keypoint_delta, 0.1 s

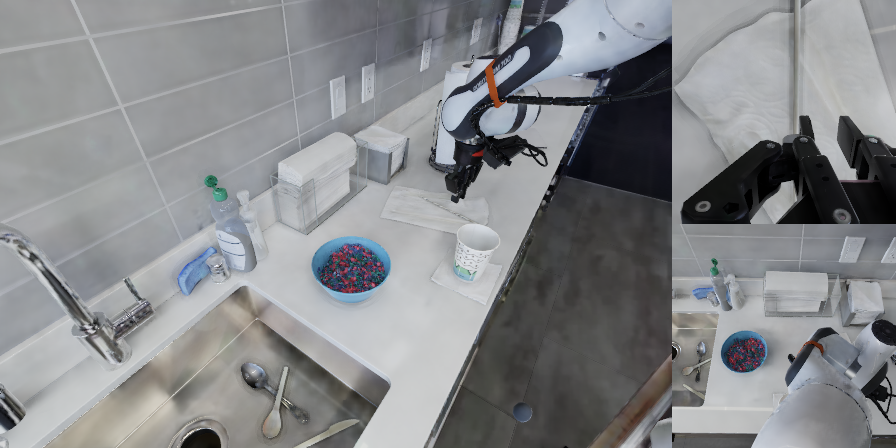R 311 510 729, 0 100 1, -77 0 -64, 26. Camera 584, -3 63 77, 100 4 0

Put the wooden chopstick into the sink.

R502513516503501502496500495
